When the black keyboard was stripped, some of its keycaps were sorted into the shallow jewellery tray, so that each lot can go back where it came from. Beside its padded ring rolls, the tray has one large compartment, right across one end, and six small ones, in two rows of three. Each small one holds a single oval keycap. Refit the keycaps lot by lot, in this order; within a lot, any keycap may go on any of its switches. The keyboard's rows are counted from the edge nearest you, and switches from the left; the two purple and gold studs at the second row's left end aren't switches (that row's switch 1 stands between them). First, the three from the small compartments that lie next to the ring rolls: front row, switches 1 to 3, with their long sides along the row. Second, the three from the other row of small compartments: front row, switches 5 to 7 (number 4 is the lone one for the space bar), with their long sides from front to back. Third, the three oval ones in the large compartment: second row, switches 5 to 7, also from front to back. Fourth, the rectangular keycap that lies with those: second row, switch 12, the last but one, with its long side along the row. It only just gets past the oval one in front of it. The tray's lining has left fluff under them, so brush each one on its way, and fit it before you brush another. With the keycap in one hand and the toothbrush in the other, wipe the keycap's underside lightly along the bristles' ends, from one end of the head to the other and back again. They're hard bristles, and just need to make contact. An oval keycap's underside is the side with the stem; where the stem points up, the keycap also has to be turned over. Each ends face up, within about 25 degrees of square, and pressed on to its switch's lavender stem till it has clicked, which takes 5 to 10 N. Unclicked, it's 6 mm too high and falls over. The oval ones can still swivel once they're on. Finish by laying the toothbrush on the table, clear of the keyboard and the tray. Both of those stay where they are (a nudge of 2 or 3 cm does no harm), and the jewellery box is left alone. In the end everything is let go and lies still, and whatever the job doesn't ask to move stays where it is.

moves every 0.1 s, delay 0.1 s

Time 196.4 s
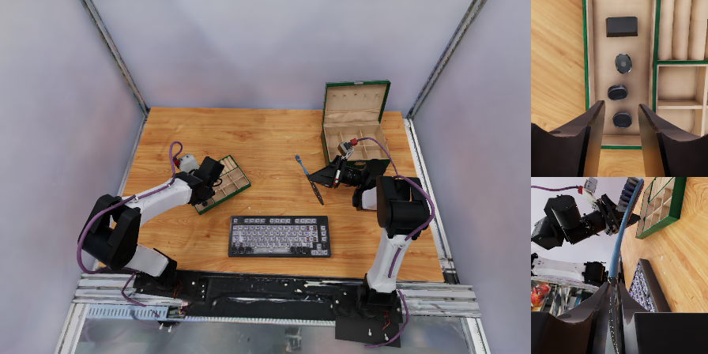C559 R535706374405498530507596529008 L439729371466578553584500555031

L496496504503497502500
L497497503502498502500
L498497502
L500498502
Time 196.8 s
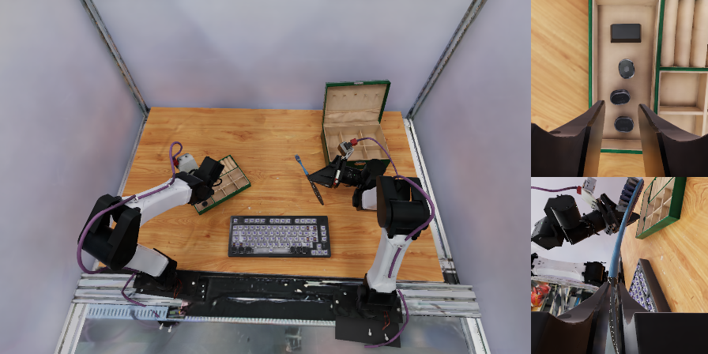C559 R535706374405498530507596529008 L437728371463576553582501557031

hold
hold
L501498501
L502498501
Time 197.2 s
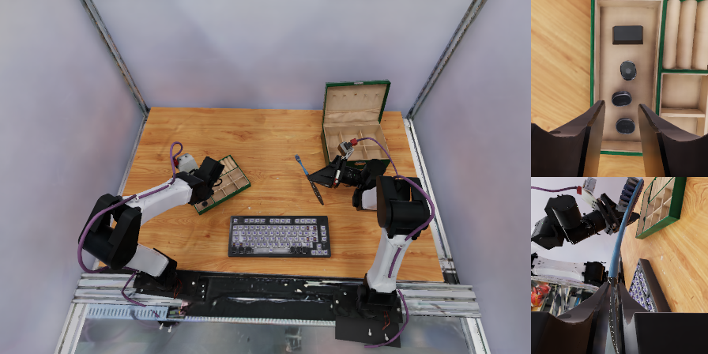C559 R535706374405498530507596529008 L437728371462576553582501557031

L502498501
L501498501
L501498501
hold
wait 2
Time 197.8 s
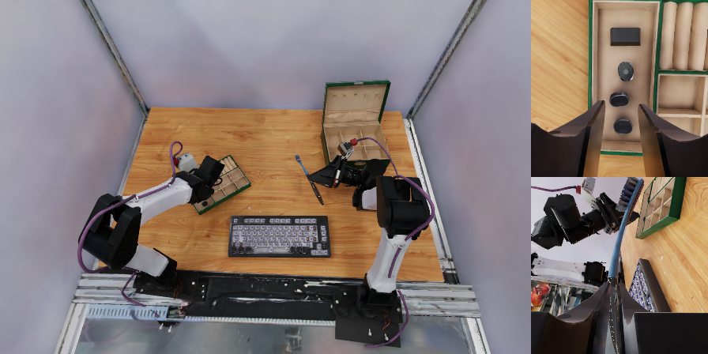C559 R535706374405498530507596529008 L437728372462575554582500557031

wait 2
L499504499
L499506499
L498509499
L497512498
L497514498
L497514497
L498512496
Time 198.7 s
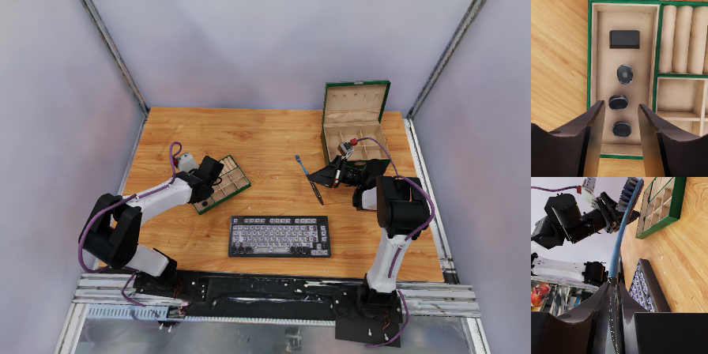C559 R535706374405498530507596529008 L437729373462575554582500558031

L499509497
L498509496
L498509495
L498509495
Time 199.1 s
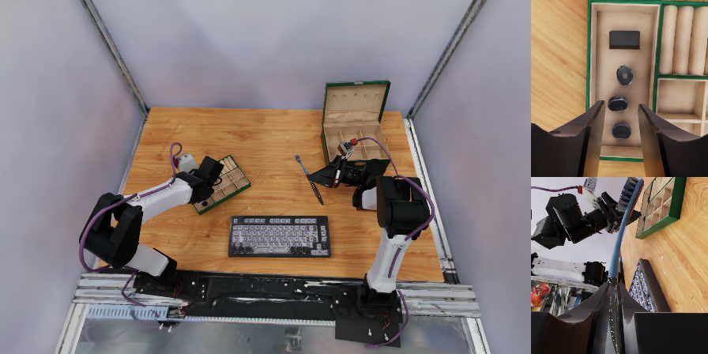C559 R535706374405498530507596529008 L437729373462575554582499558031

L499508496
L500504498
L501502500
hold
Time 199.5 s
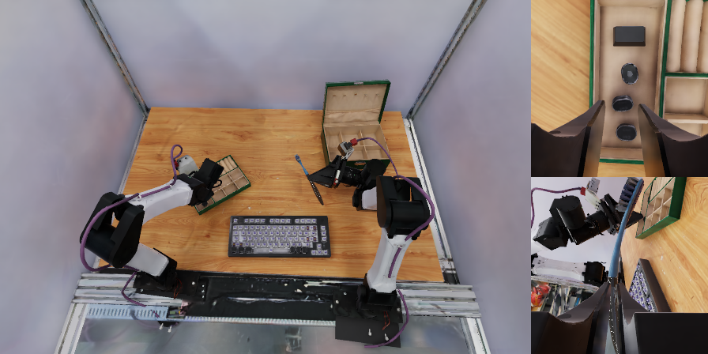C559 R535706374405498530507596529008 L436731372462575554582501557031

hold
hold
L500505499
L500508499
L500508499
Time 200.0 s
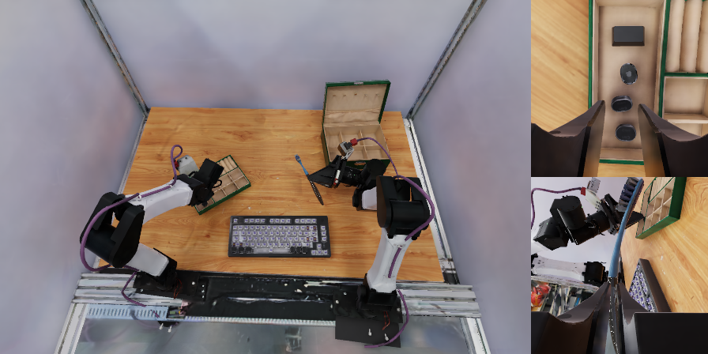C559 R535706374405498530507596529008 L436732372462575554582501557031

L501508500
L502507502
L502507502
L502507501
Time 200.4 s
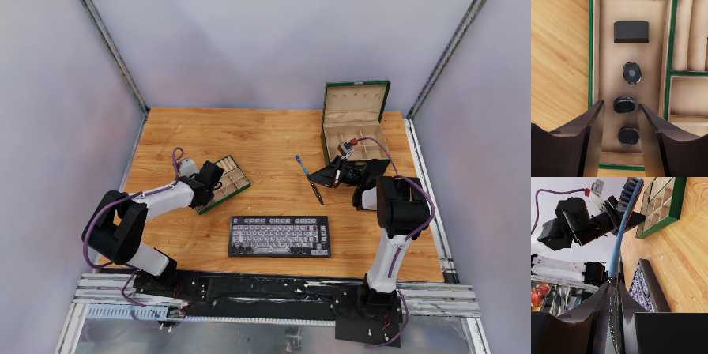C559 R535706374405498530507596529008 L436734371462576553582501557031

L502506501
L502503502
L502502502
L502501501
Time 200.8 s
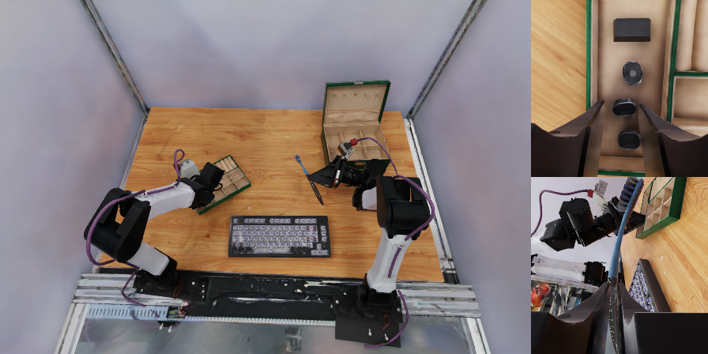C559 R535706374405498530507596529008 L436736371462576553582501557031

L501500501
hold
L501500500500500499469
L501500500500500499469
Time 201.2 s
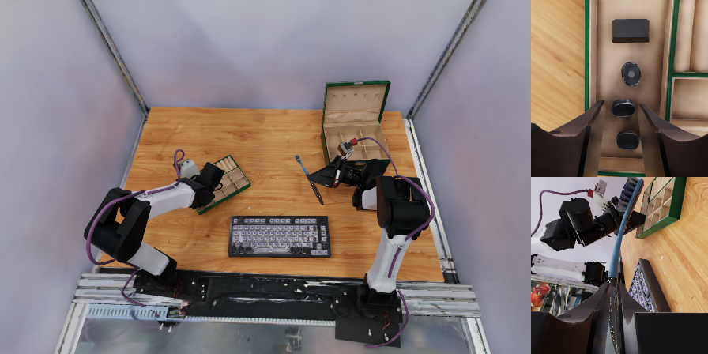C559 R535706374405498530507596529008 L436736372462576553582501557026

L501500500500500499481
L500500500500499499482
L500500500500499500482
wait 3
R486498504 L500486500
R472497509501498500492 L500472500
R468496511 L500467500
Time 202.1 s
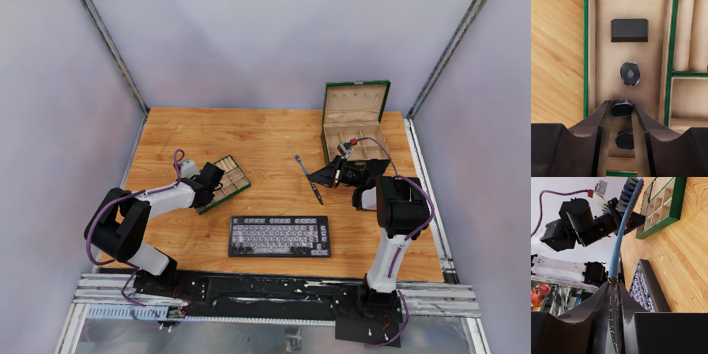C559 R533706374405498530507596529008 L436736371462576553582501557019

R464501513501498500492 L506457504500504498490
R465510514500499500492 L511454505500507497490
R470516513 L511461503498508498490
R466523511497500500492 L516469504497514499490
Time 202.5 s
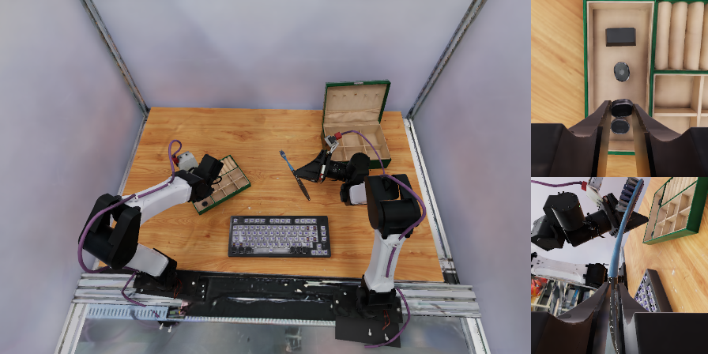C559 R521703376403496525504594533008 L439726373465577554584499555019

R465525510497500499492 L521478505495518499490
R470523510 L521483504495519499490
R468526508500501499492 L526483508496521498490
R468530507500501499492 L529484509496523498490
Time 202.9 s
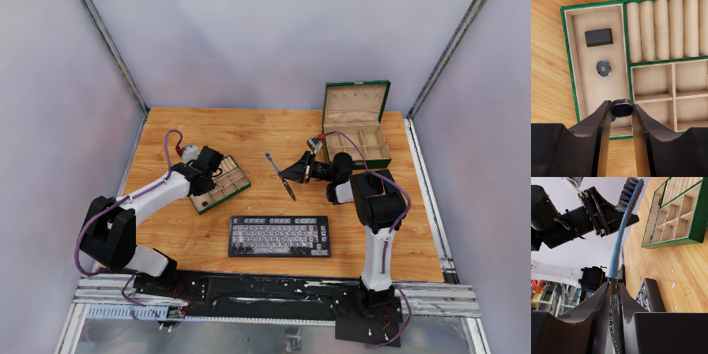C559 R510707377402496522503595531008 L443721375474579555590499544019

R472530506 L528487508496521498490
R482522505 L532486510495524497490
R494512505503502500492 L536485512495527497490
R501505506504502500492 L541483514495530496490
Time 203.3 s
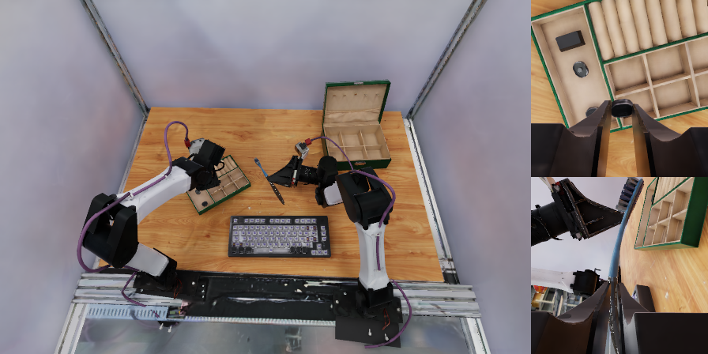C559 R502714377402497521503596528008 L450719377486583554596498528019

R502505506504502500492 L543482513495532496490
R502507505 L543483511495532495490
R503508504 L543483510494533495490
R503507504 L543483509494533495490
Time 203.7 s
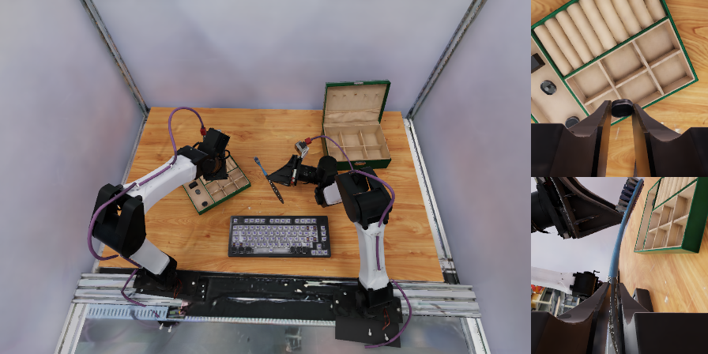C559 R501714378402496521503595531008 L460716382503586551600494503019

R503505503 L543483509494533495490
R502501502 L543483508494533495490
R501499501 L542483507494533495490
L542482506494534495490
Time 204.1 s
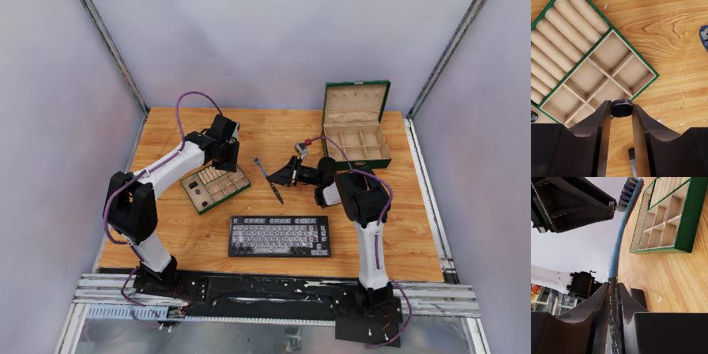C559 R501715378402497522504595532008 L471713387520588543597489477019

L541482504494534495490
L530486499496526496490
L528487496496524496490
L526488494495523496490
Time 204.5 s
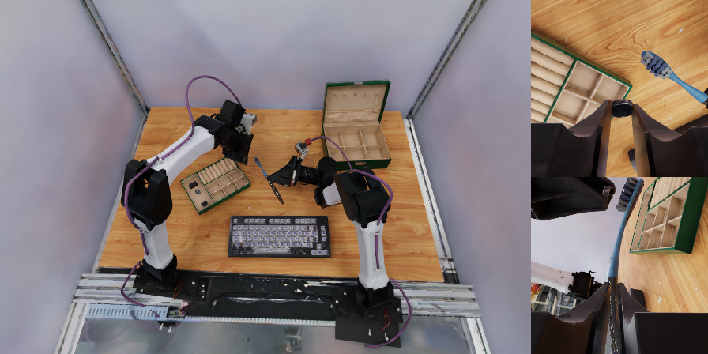C559 R501715378402496522504595532008 L480710392533589532588484455019

L528485498496523495490
L523488498497518496490
L519490493497516497490
L517489492497515497490
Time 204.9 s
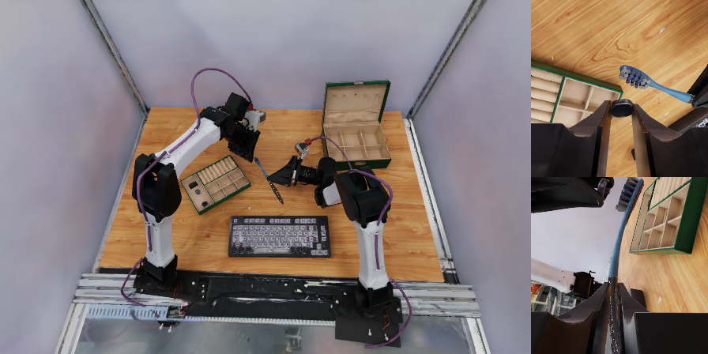C559 R501715378402496522504595532008 L485708394539589523580480443019

L518488495498514496490
L518488495498513496490
L518489494498513496490
L518489494498513496490
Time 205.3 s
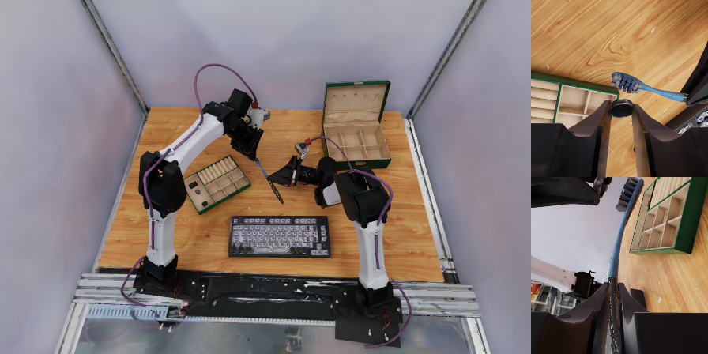C559 R501715378402496522504595532008 L488707395541589518575478438019

L518489494498513496490
L515490492498511497490
L513491491499509497490
L511492489499507497490
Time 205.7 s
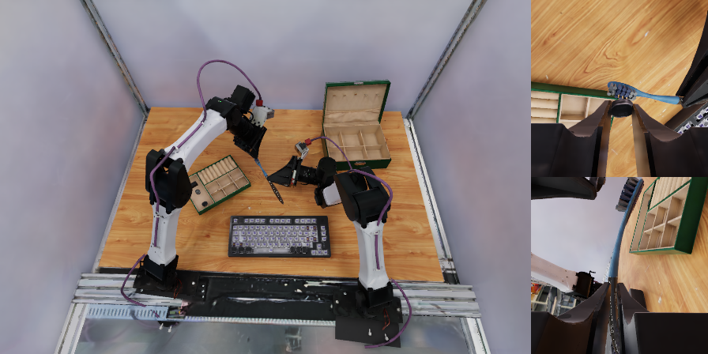C559 R501715378402496522504595532008 L490707396543589514571476433019

L511492490500506497490
L511492491500506497490
L511492491500506497490
L509492492500505497490
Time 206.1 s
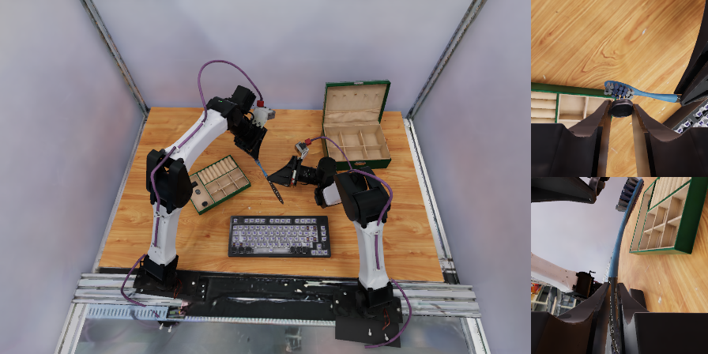C559 R501715378402496522504595532008 L490707395544589512569475432019

L506492496500503498490
L503493499
L500495501
hold
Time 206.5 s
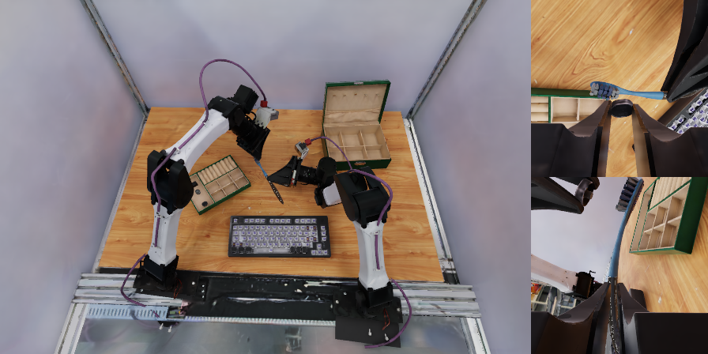C559 R501715378402496522504595532009 L493704393546588510566474429019

L498502500
L499502500
L499502500
L499502500
L499502500
L499502500
L499502500
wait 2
L498507500501504501490
L497511500502507501490
L497514499502510502490
L499512501503510501490
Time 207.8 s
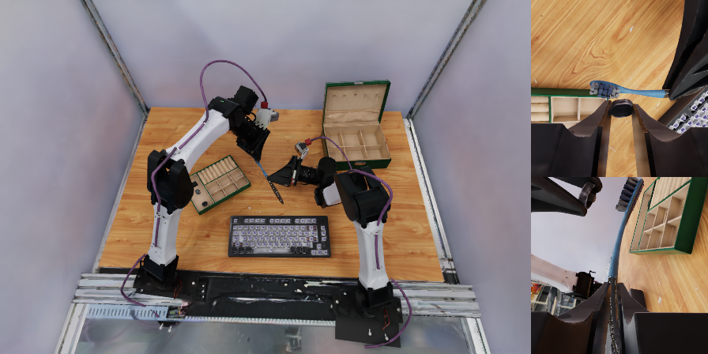C559 R501715378402496522504595532009 L492706393545589508564474428019

L501507503504509499490
L502509502502506499490
L503510502500504500490
L504510503
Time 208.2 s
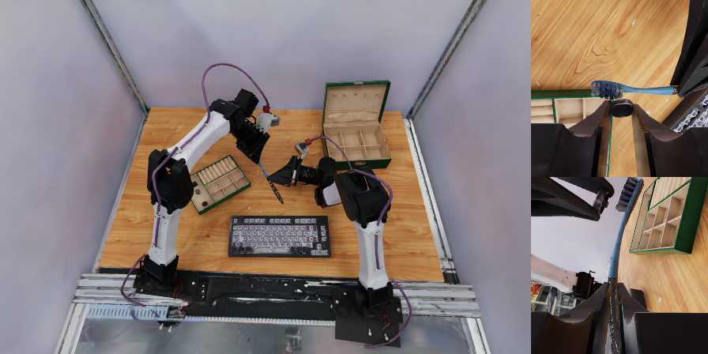C559 R501715378402496522504595532009 L491709392544589507559476423019

L504509504
L503507504
L503504504
L503504503
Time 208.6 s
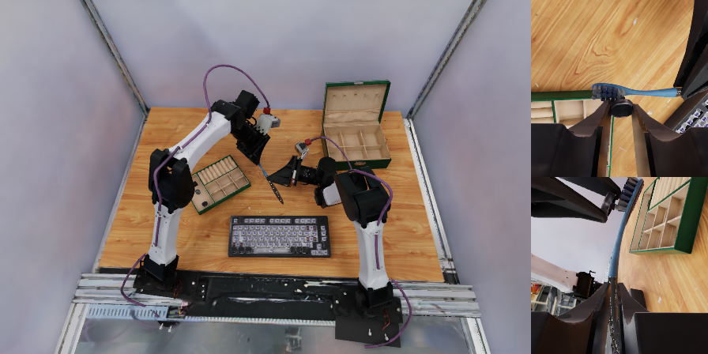C559 R501715378402496522504595532009 L491710392544590506559476423019

L504504503
L504504502
L503503502
L502503501
L501503501
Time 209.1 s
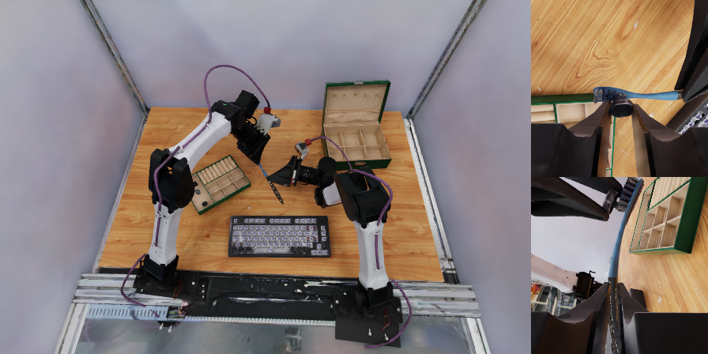C559 R501715378402497522504595532009 L492710393545589506558476422019

L501502500
hold
hold
hold
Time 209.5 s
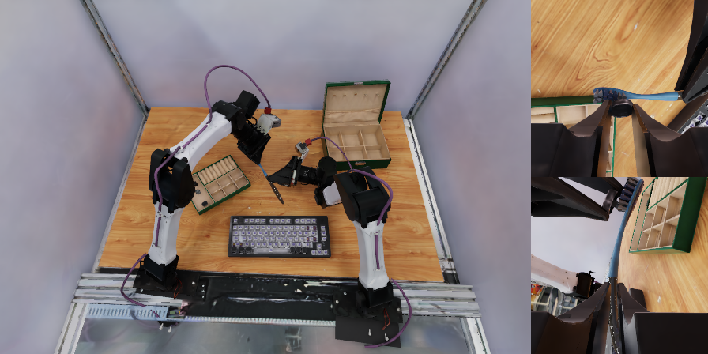C559 R502716378403497522504595531008 L492711393545589506558476422019

hold
L498501501503507501490
L497501503506513502490
L496502505509519502490
L495502507512522503490
R500498500 L495501508513523504490
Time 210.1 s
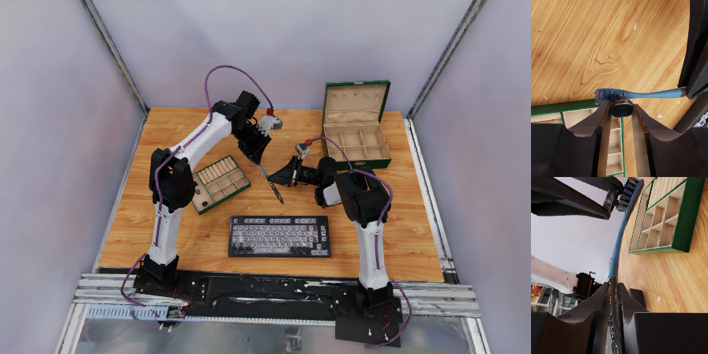C559 R502716379403497523504595530008 L492711393546589505548480415019

R500498500 L495501509514524504490
R500498500 L494501510514524504490
R500498500 L494500510515524504490
L495500508511518504490
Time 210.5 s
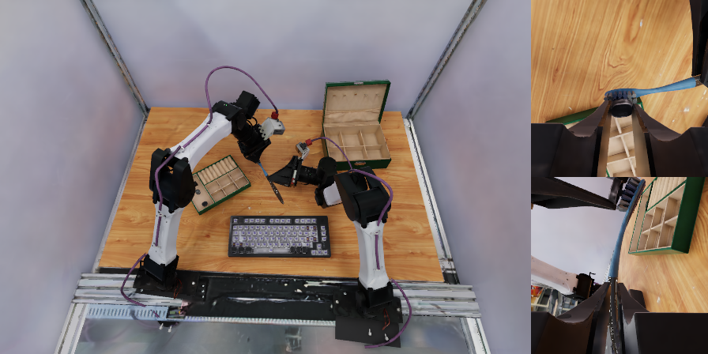C559 R502716379403497523504595531009 L491712395546589505528491405019

L496500505508512503490
L496500504504506503490
L496500503503502503490
L496500502502501502490
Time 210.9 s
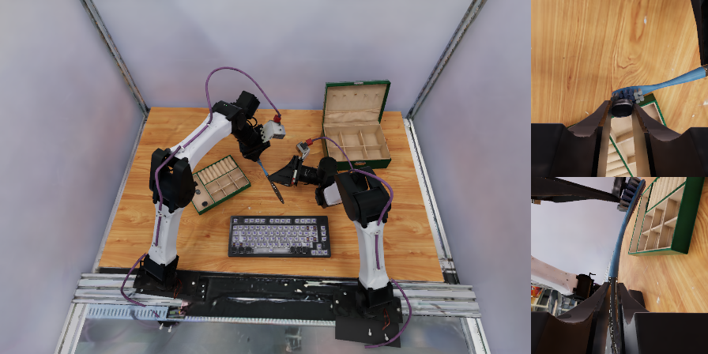C559 R502715379403497523504595531009 L491712397546589505516497401019

L496500502
L496500502
L497500501
L497500501
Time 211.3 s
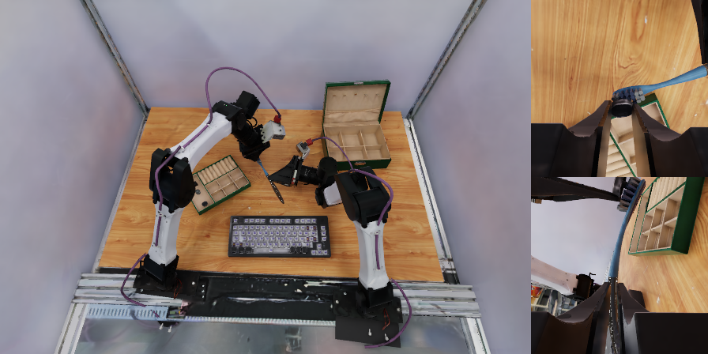C559 R502715379403497523504595531009 L491712397546589505515498401019

L497500501
L498500501
hold
hold
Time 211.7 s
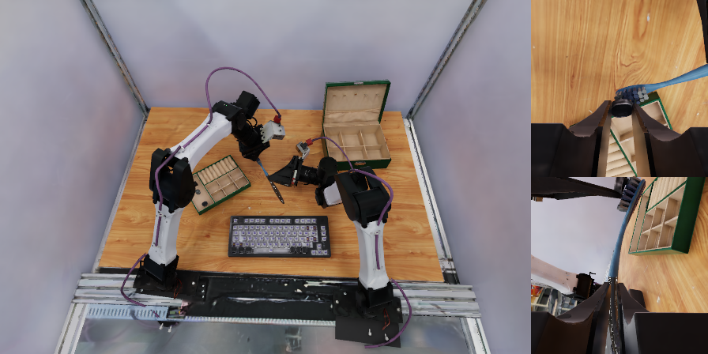C559 R502715379403497523504595531009 L490712397545589506515499401019

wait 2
L500499501501503501490
L501498502503506501490
L501498502503505501490
L501499501502504500490
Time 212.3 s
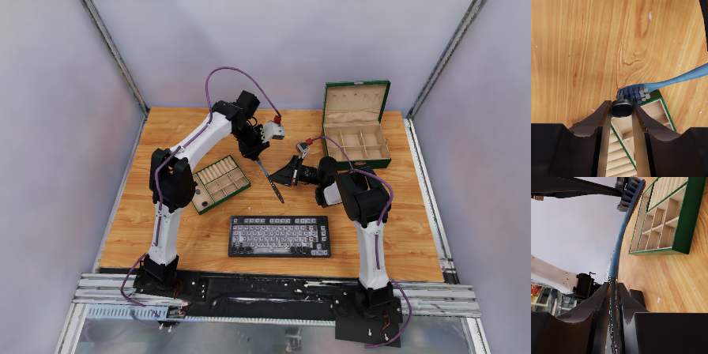C559 R502715379403497523504595532009 L490712398544589507513501401019

L501500499497496500490
L501500497493489499490
L502500494490483498490
L502500492487478497490
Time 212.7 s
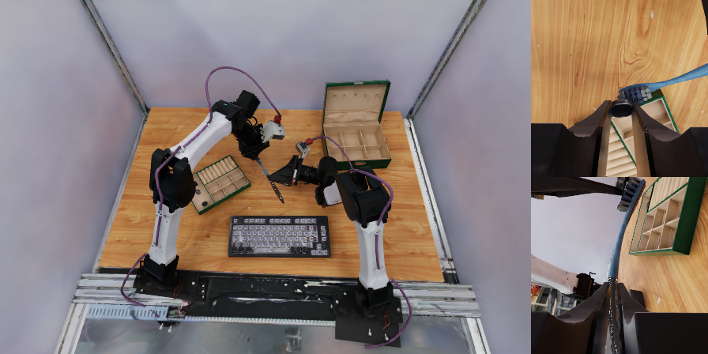C559 R502715379403496523504595532009 L490712398544590507516500401019

L504500490486476497490
L506499489485475496490
L507499488484475495490
L508498488484475495490
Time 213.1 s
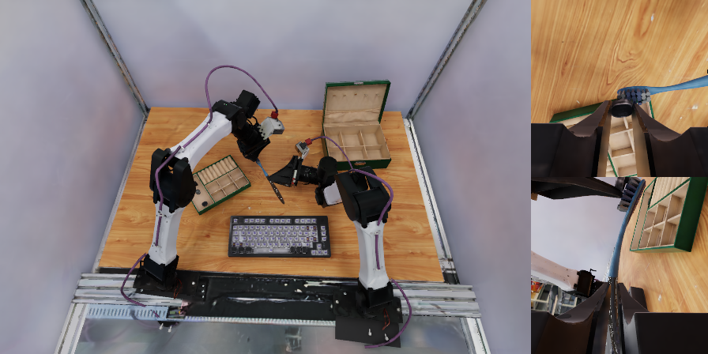C559 R502715378402497521504595532009 L489712397542590508535492407019

R500500502 L509498488483475494490
R500500502 L510497487483475494490
L509498489486481495490
L508498490489487495490
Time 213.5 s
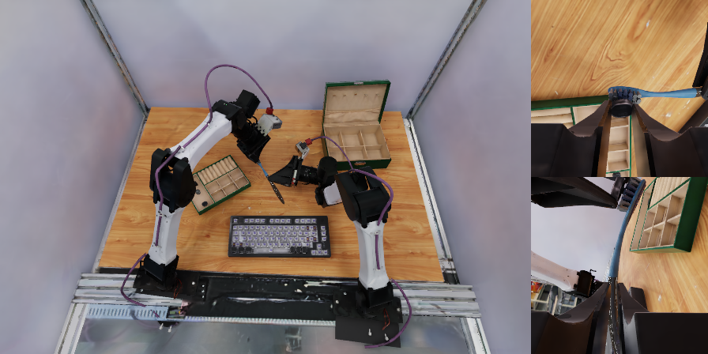C559 R502715378402497521504595532009 L490711395542590509555483418019

L507498492492493496490
L507499493494496496490
L507499493494498496490
L506499493495498496490
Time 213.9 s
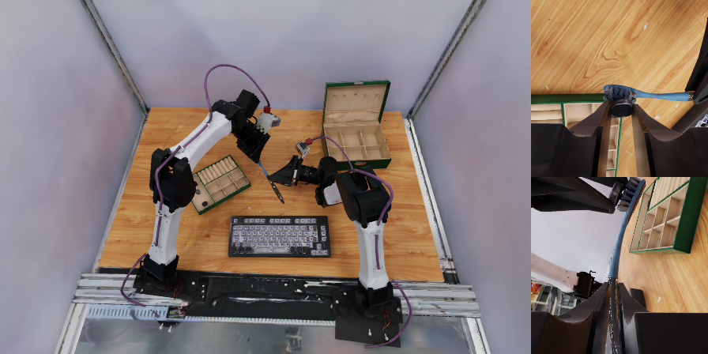C559 R502715379402496522504595532009 L491711395542590509560479423019

L505499494495499496490
L505500494496500497490
L504500495497501497490
R500501498 L503500496
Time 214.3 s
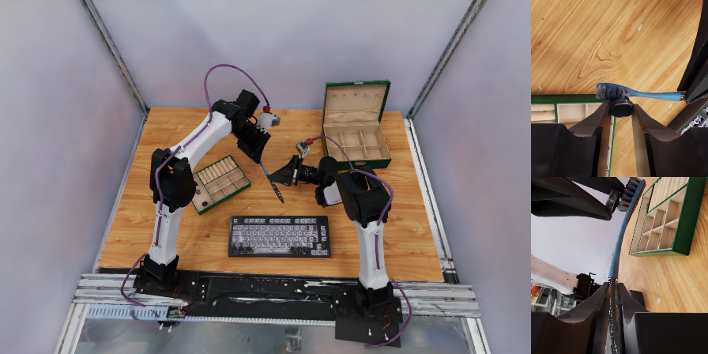C559 R502715379403496523504595532009 L492711394544590507561476425019

R500501498
R500501498
R499502497 L499500502
R499502497 L499500502
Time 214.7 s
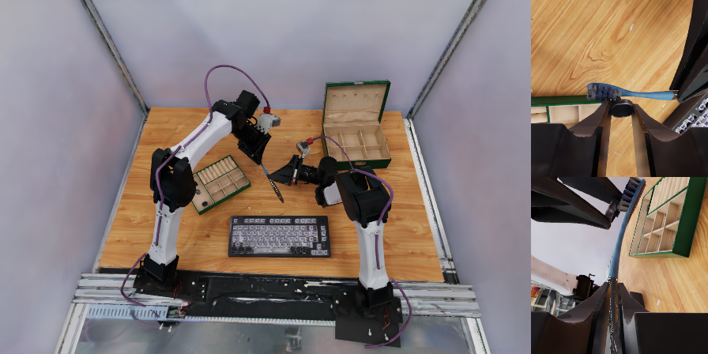C559 R502715380403496524504594533009 L493711392546589504560473425019

R500502497 L499500502
R499502497 L499501502
R499502497 L498500502
R500502497 L498500502
R500502497 L499500502
R500502498
R500502498 L499500501500499501490
R500502498 L499500501500498501490
R500502498 L500487497498490498490
R500502498 L501474493497483496490
L501478479499489497490
L501479467503499499490
R500499502 L501480465507506500490
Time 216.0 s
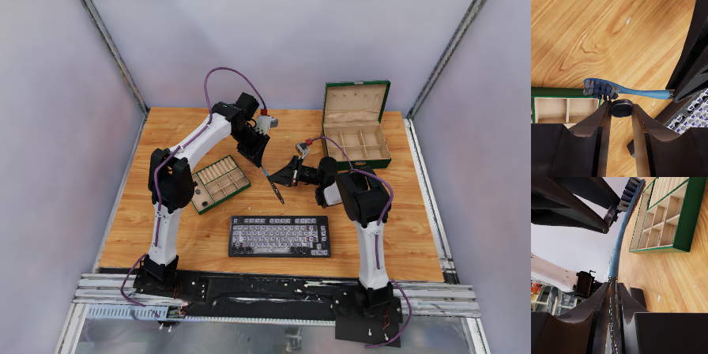C559 R502715378402497522504595532009 L492712388545589502567468433019

R500499502 L504482464511512500490
L503487466513515500490
L500491470512515501490
L501492471513517501490
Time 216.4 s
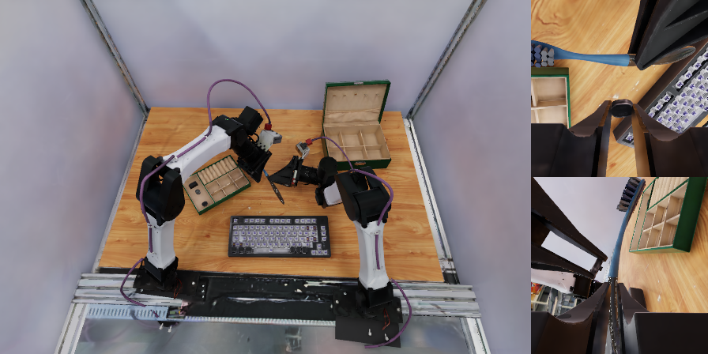C559 R502715378402497522504595532009 L492712373542591499560471425019

L503493471514519501490
L502494472513518501490
L504494470513518502490
L506494470513519501490
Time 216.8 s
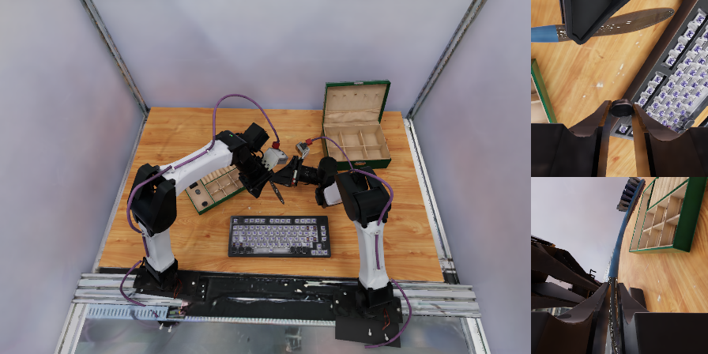C559 R502715378402497522504595532009 L492715361538592496547477414019

L505495473512517501490
L506496471512518501490
L507497471512518501490
L507497473512516501490
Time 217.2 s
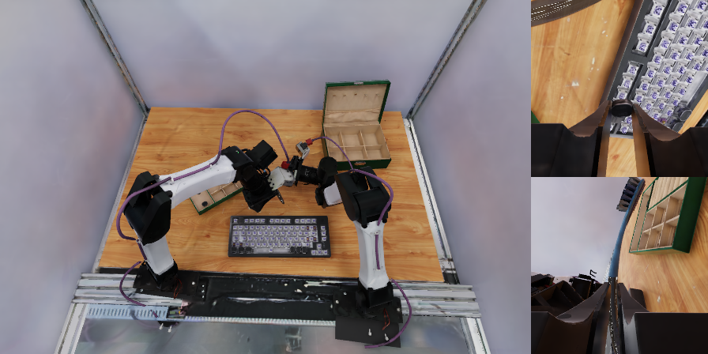C559 R502715379403497522504595532009 L493718349533594494530484406019

L509497471512517501490
L510497471512517501490
L509497474511516501490
L509498475510515501490
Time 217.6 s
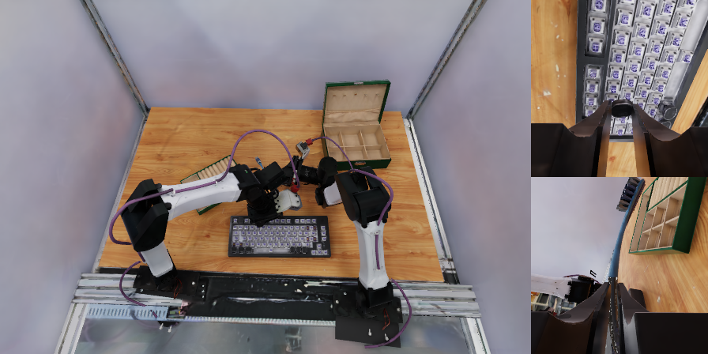C559 R502715379403497523504595532009 L495721337527596494513490401019

L508498480509513500490
L507497484508511500490
L506496487508509500490
L506495491507507499490
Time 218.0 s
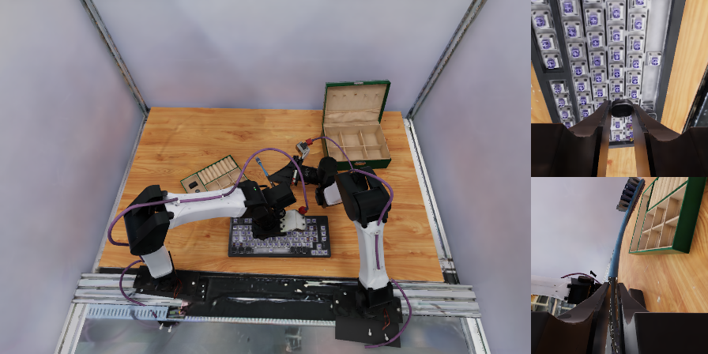C559 R502715379403497523504595532009 L497724328523597494498495400019

L504498496505505500490
L502500500504503501490
L501502502503502501490
L501505502503502502490
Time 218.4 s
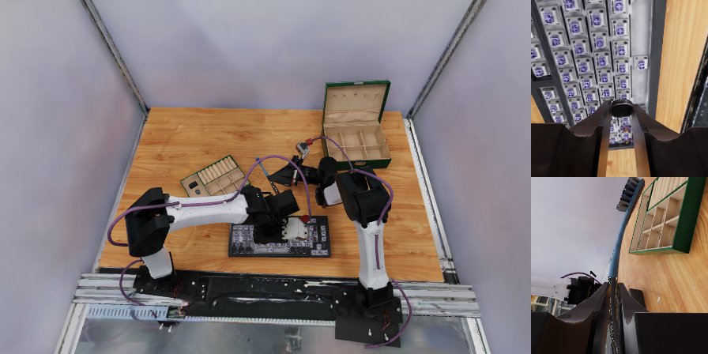C559 R502715379403497523504595532008 L498724326521598496494497400019

L501507501502502503490
L500509501502502503490
L500506501502502502490
L501502502502502501490
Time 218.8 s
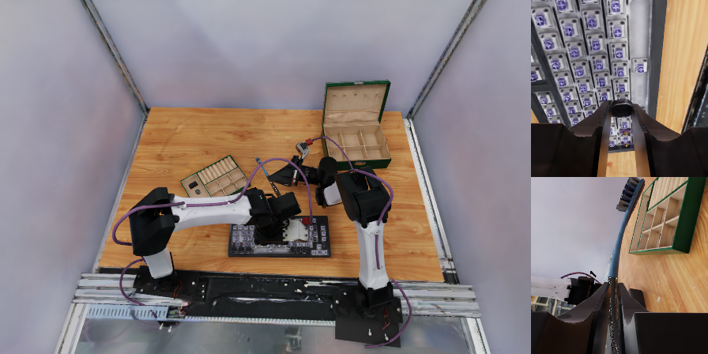C559 R502715379403497523504595532008 L498727325519598495493496400019

L502499502
L502499503
L502498503
L502498503
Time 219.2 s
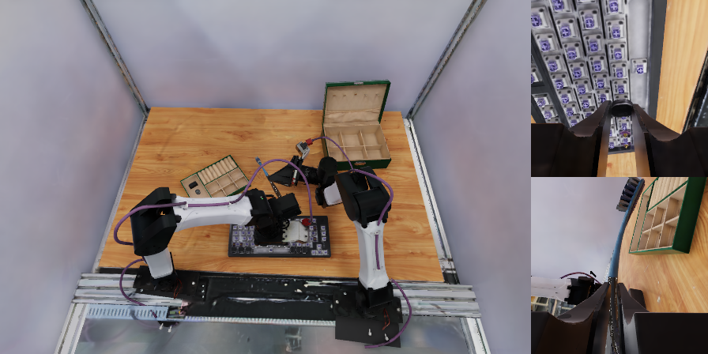C559 R502715379403497523504595532008 L497727325518598495492496400019

L502498502
L502498502
L502498502
L502498502
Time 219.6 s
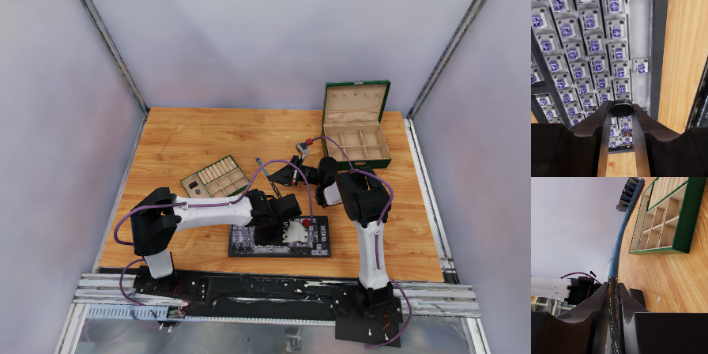C559 R502715379403497523504595532008 L497728325517598496491498400019

L502498501
L502498501
L502498501
L502498501
L502498501
hold
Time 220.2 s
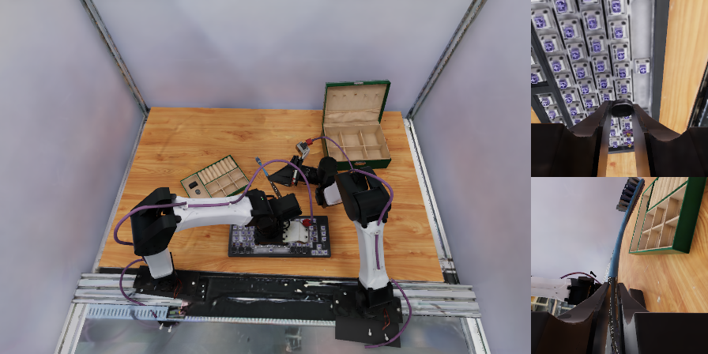C559 R502715379403497523504595532008 L498727326518598497491498400019

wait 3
L499507498499499502490
L498514497499499505490
L498516497499499504490
L499515498
